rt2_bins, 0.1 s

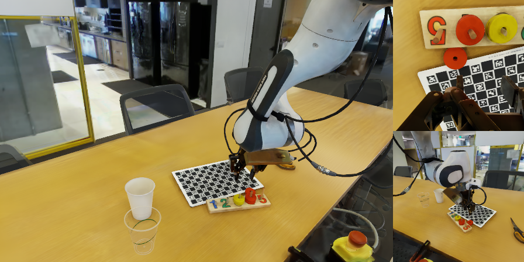R 468 -223 76, 17 -8 -98, 61 79 4, 52. Camera 105 450 593, 60 -68 -42, -74 -68 4

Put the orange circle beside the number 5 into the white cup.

0 125 123 124 127 127 129 105
